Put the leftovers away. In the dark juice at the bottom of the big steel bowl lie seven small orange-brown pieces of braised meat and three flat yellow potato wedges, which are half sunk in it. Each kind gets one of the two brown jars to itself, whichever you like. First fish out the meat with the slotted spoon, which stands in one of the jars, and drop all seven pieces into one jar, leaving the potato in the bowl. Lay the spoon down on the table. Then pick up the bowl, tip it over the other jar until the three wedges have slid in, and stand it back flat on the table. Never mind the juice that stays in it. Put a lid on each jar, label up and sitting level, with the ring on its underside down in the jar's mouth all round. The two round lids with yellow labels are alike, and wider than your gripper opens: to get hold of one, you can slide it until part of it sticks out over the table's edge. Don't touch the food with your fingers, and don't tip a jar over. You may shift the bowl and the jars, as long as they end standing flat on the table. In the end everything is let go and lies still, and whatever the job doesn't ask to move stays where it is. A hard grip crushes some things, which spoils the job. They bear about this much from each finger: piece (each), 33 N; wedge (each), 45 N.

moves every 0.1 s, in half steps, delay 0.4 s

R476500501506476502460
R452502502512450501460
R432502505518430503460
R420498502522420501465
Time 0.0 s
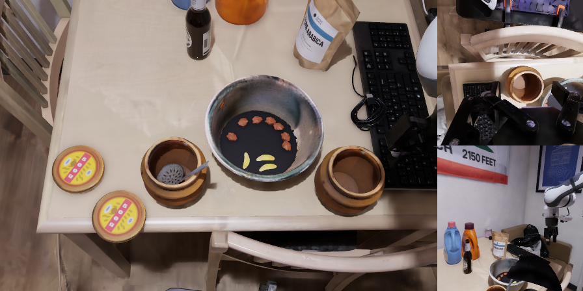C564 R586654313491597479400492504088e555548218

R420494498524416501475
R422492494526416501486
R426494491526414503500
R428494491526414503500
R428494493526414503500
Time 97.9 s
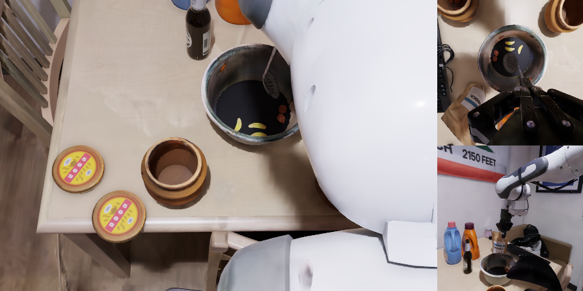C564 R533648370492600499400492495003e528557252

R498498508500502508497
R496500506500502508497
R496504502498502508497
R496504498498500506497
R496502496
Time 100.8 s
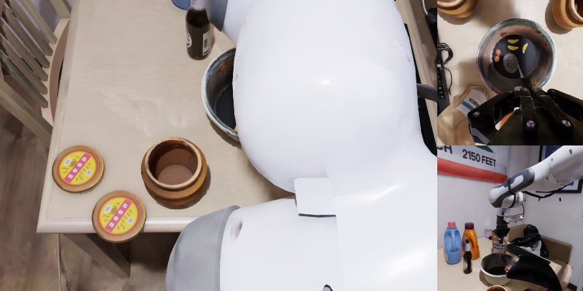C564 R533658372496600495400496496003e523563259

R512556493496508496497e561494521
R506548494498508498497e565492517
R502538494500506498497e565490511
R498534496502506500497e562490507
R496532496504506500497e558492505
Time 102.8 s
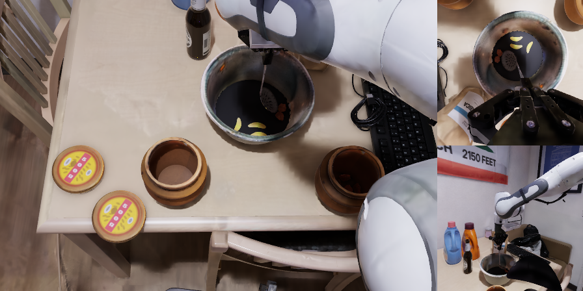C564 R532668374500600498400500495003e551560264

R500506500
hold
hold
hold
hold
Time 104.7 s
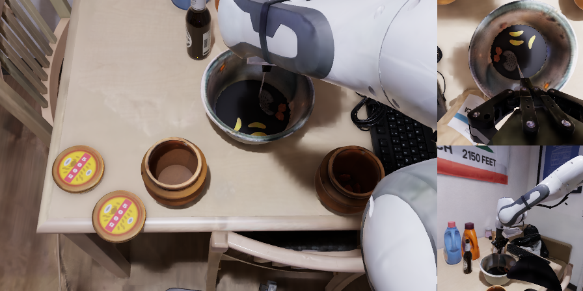C564 R533675376498600505400498502003e551560264

R498510492
R498510492
R500510492
R500510492
R500510494
R500502494
R500494494
R502496494
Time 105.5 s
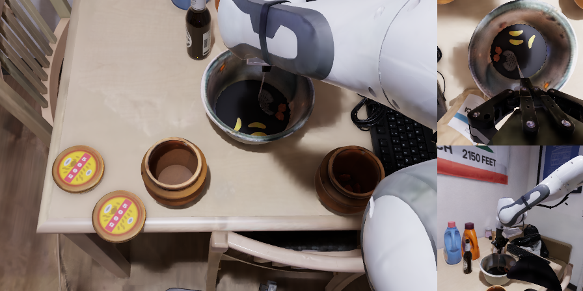C564 R533675376498600506400498503003e551560264

R504498492
R508500492
R514500491
R516500501498516502497
R519500511498532502497
R521500511498528500497
R519502511498518500497
R514502505498508500497
R512502501
R512502499
R512502495
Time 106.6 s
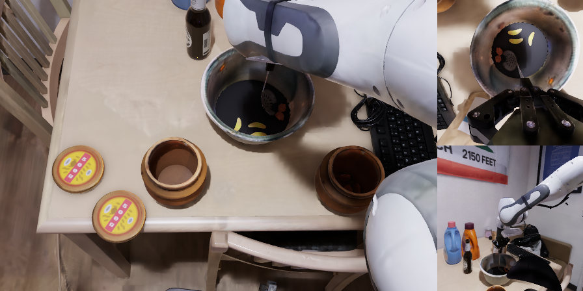C564 R535675376497600506401497515003e552560264

R516502495
R518502497
R520502499
R522502503
R520502507
R520500509
R518500509
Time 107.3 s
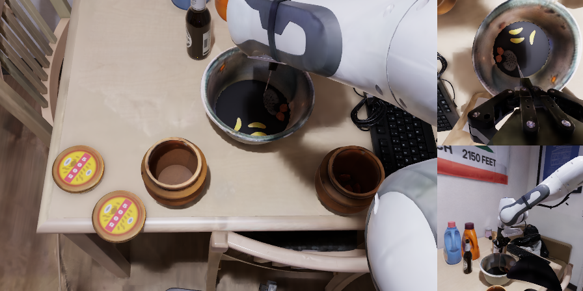C564 R536675376497600506401496516003e552560264

R518500509
R516500507
R516500503
R512500503
R512500503
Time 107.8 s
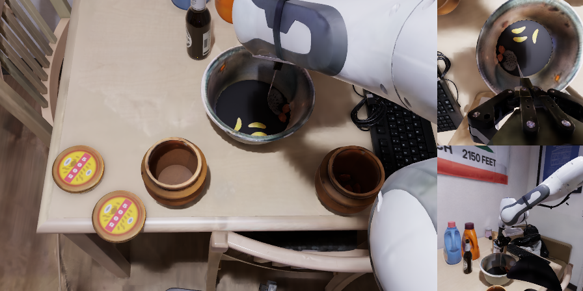C564 R539675377498600506402497518003e553560264

R510500504
R510500504
R510500504
R510500504
R510500502
R506500502
hold
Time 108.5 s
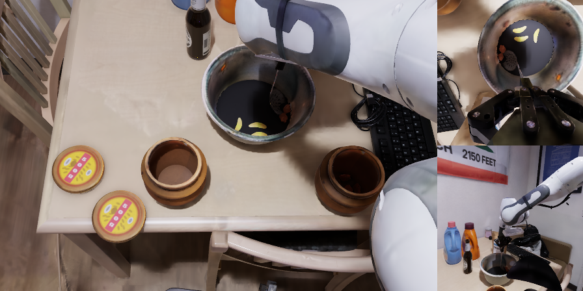C564 R540675377498600506402496518003e553560264

hold
R494500500
R494500500
R496500500
R496500502
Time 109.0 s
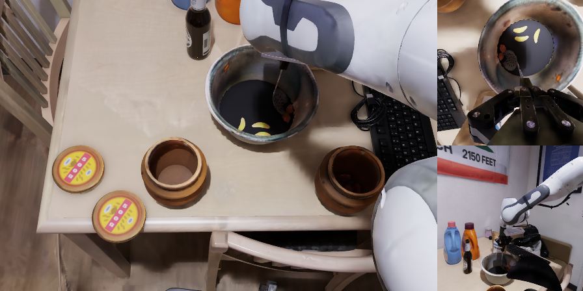C564 R541675377498600506401497516003e553560264

hold
hold
hold
hold
hold
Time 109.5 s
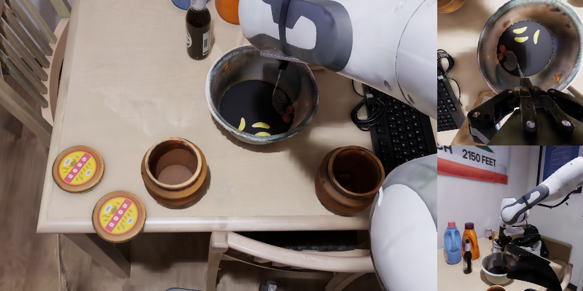C564 R541675377498600505401497516003e553560264

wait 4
R498500490502488498497
R497502482502474498497
R499502474502462498497
R501500470502454500497
R505500468502456500497
R509500468500458500497
R511500473502470500497
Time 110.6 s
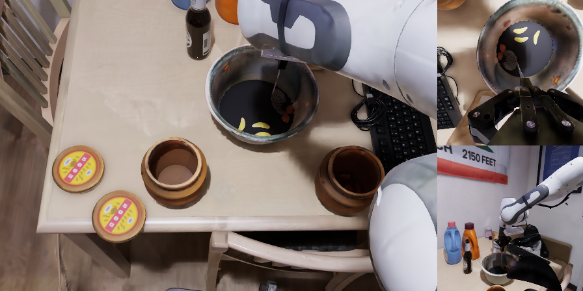C564 R540675377498600505400497508003e553560264

R511500477502482500497
R513500479500490500497
R513500479500494500497
R515500477
R515500475
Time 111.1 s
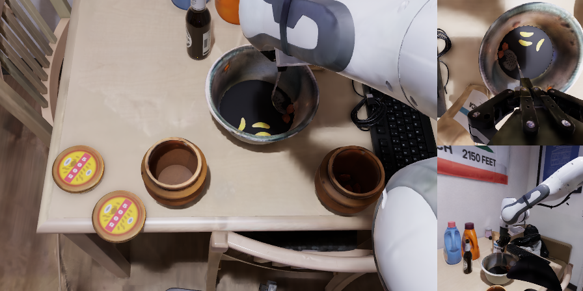C564 R540675376496600505401497488003e553560264

R515500475
R513500475
R511500475
R511500475
R509500478
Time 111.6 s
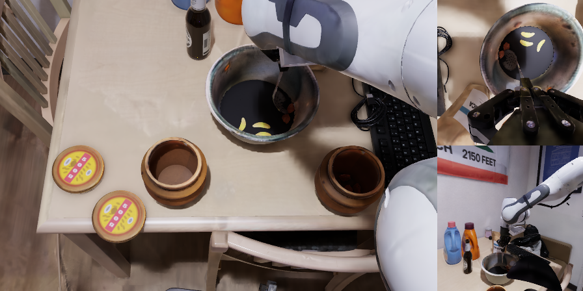C564 R541675376496600505401497486003e554560263

R507500482
R502500490
hold
R498500504
R498500506
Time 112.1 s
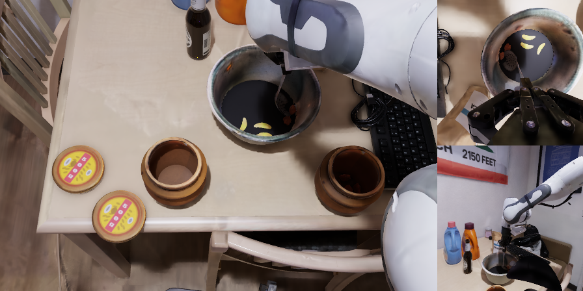C564 R543675373496600504401497485003e554559262

R498500506
R498500506
R498500506
R498500506
R498500506
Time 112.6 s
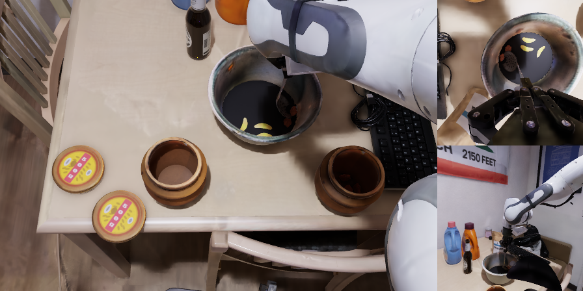C564 R543675372496600504401497484003e554558261

R498500506
R498500506
R500500506
R500500506
R500500504
R500500504
R500500504
R500500504
R500500504
R500500504
R504498510498500498497
R511496514496500498497
R515494511
R516492507
R520490501
R522488497
R522486493
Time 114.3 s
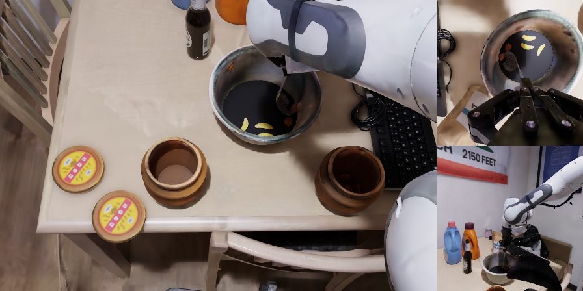C564 R543674374497600505401497484003e554559261

R522484491
R522482489
R519480485494500498497
R513480483496504494497
R507478482496506490497
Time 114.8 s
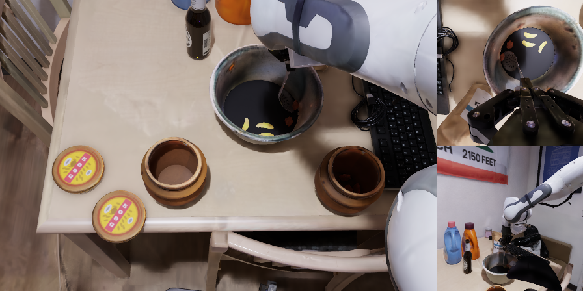C564 R545673375497600505401497485003e555559262

R497478480495510486497
R487476477497514482497
R477476477497512476497
R471478477499510470497
R469480477498508466497
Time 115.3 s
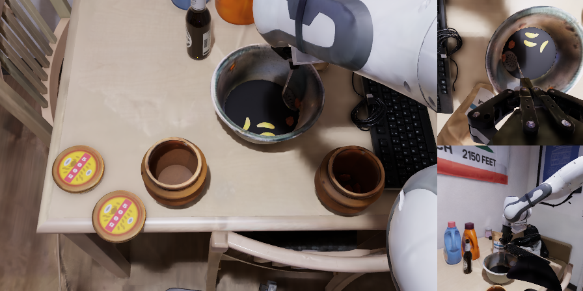C564 R546672376499600505401500486003e554559262

R469480479498506464497
R469482481498506462497
R469484485498506460497
R467482489498506462497
R464480494498506462497
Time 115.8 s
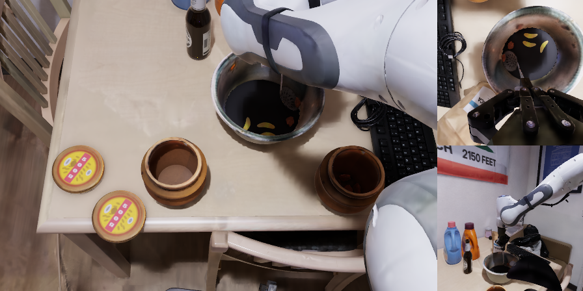C564 R539671374517598506402517490003e550559262

R460470496498506466497
R458458498501506468497
R452442498499504474497
R450430498499504478497
R466444498497504484497
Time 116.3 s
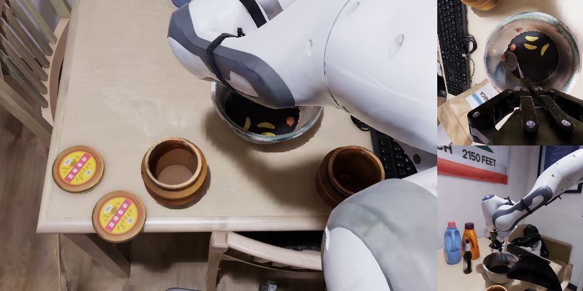C564 R530668372539592506408539491003e544560263

R486464497498506490497
R502484496498506494497
R510496496496506496497
R510498496496504496497
R510498494496504496497
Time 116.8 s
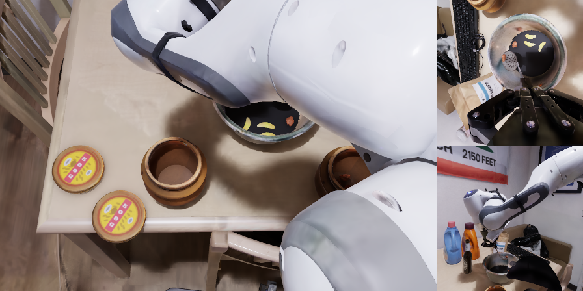C564 R521658372549587508414549491003e538561264

R508496496
R504496498
hold
hold
hold
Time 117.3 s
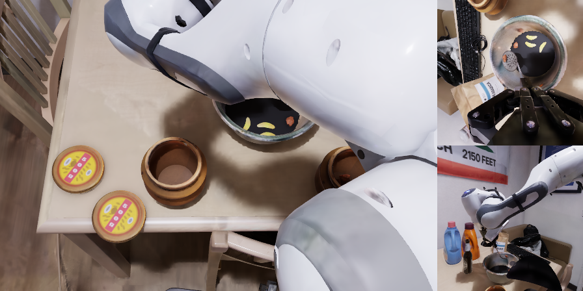C564 R522658372550586506414551492003e538562265

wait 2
R518480459
R539458422500500502497
R559446383500500504497
R573440353500500508497
R586448332501498512497
R592464326501496518497
